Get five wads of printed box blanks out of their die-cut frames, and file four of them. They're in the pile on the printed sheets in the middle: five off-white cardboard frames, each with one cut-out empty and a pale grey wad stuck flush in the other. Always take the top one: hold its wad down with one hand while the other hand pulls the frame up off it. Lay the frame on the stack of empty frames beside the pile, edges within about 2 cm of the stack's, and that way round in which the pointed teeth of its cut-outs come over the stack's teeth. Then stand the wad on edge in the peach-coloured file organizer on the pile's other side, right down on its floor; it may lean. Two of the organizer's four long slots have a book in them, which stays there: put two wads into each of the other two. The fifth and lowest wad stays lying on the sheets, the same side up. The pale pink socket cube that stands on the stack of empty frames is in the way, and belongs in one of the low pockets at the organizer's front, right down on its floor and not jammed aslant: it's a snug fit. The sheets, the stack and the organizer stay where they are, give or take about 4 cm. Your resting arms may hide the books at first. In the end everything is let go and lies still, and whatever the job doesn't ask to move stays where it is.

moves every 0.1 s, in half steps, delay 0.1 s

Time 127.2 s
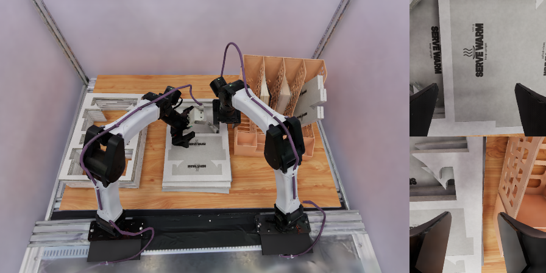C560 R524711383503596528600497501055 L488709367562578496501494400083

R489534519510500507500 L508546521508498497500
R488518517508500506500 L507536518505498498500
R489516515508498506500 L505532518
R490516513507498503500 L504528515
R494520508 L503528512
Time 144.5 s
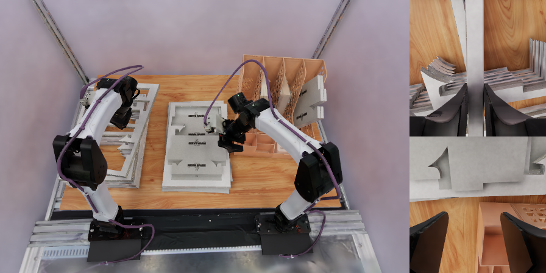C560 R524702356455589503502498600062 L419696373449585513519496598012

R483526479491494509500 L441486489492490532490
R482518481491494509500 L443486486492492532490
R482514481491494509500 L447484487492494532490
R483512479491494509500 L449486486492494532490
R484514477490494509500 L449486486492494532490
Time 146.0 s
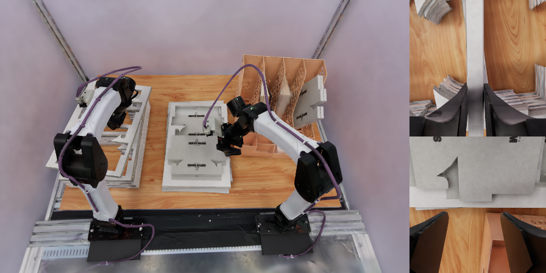C560 R522705353450587499499501600062 L411694371437577508514501599012

R502504501
R502504501
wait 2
R504532502 L499510502500496500490
R505560502502502496500 L497520501502492501490
R508568501 L496524500502490501490
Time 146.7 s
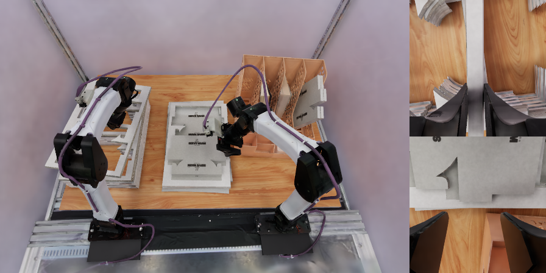C560 R522707353451587498499502600062 L411694371437577508514501599012

R505564509 L491532500502486501490
R499548517506502501500 L489536500502486501490
R496534520508502501500 L489538500502486501490
R495528517506502501500 L490542498501486503490
R494520515506502501500 L490542498501486503490
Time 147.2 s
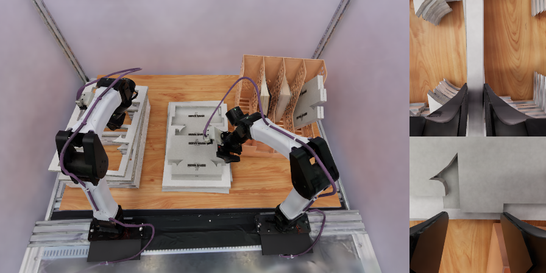C560 R523719352452587497499504600062 L410697372436577505508500600012

R494514513504502500500 L491540496501486503490
R494516508 L493538497501490503490
R493516506 L494534495501492503490
R494516504 L496530494
R497512503 L496532494
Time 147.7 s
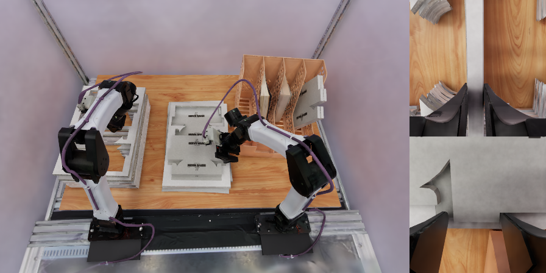C560 R521722353451587498499502600062 L409701372436576502502499600012

R498506504 L498534495
R498506504 L498532495
R498506504 L498526495
R498506504 L498520495
R500506504 L497518492
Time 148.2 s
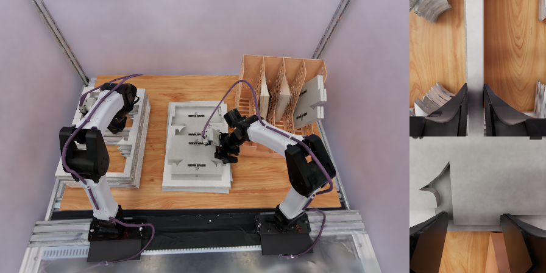C560 R521722353451587498499502600062 L409704372435576502502498600012

R500504504 L497518492
R501504503 L497514492
R501504503 L500508496
R501504503
R501504503
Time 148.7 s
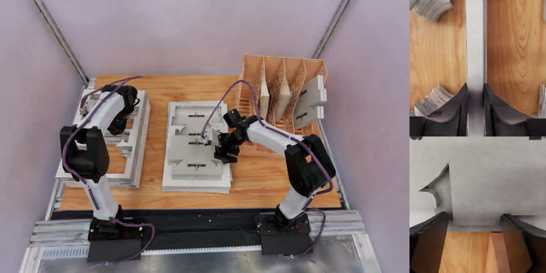C560 R521722353451587498500502600062 L408706372435576501501499600012

R501504503
R501504503
R501504503
R501504503
R501504503
R501504503503500499494 L500500500498502499529
R501504503503500499494 L500500500498502499529
R501504503501500498488 L500500500498502499526
R501502498498500499488 L506504496498500495500
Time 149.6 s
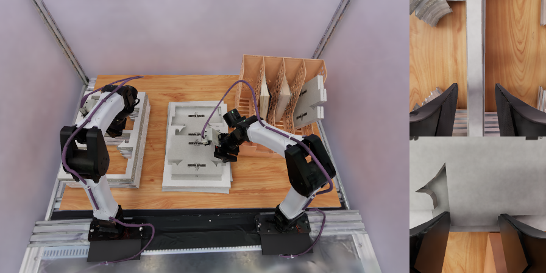C560 R521722354451587500500500600055 L407705372433574502501498600039

R502502496498500499488 L509506495497500492500
R502502490496500500488 L509506495497500492500
R502502490496500500488 L509506495497500492500
R503502488496500498488 L509506495497500492500
R503502488495500498488 L508506497499500493500
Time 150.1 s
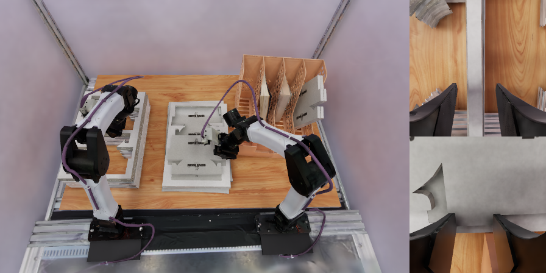C560 R521723355451587502501499600041 L407705372433574502501498600040

R503502488495500498488 L506504496
R503502488495500498494 L503502497
R502502490496500500494
R501502492496500500494 L501480498
R501502492496500500504 L499458497
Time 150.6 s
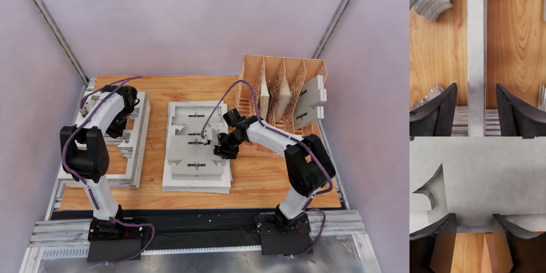C560 R521723355451587502501498600040 L408706372435576502501498600040

R501484492 L499430488504502502500
R501468494 L499404482512502503500
R495436496498500505500 L499386467518502504500
R487402499500500511500 L499370458524500506500
R480376506503500517500 L500396470519500506500
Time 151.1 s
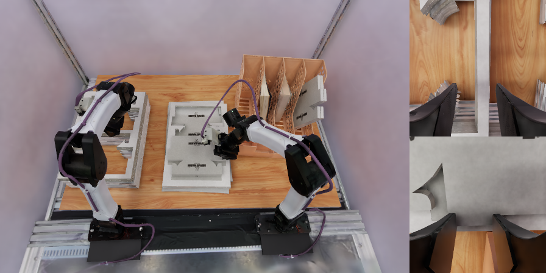C560 R521722354453588499501501600040 L408697369436576503501496600040

R469356515509500524500 L501430483513500506500
R463358523516498529500 L500468496506500507500
R461348529520498533500 L499484502504500506500
R458340530524498535500 L500484504506500507500
R463362529523498532500 L500484504506500507500
